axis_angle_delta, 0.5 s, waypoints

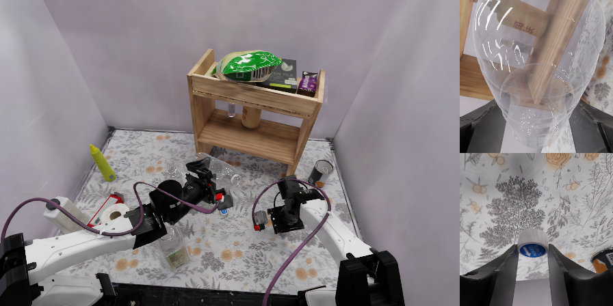R 264 -272 82, 18 5 -98, 96 22 18, 29. L 315 3 301, 77 -63 -5, -30 -29 -91, 55. Camera -110 -50 866, 66 1 -75, 4 -100 3

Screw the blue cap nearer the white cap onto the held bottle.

right position: -4.8 5.4 11.6; rotation: 0.09 -0.72 0.68 35.7; gripper: 0.0
left position: 0.0 0.0 0.0; gripper: 1.5
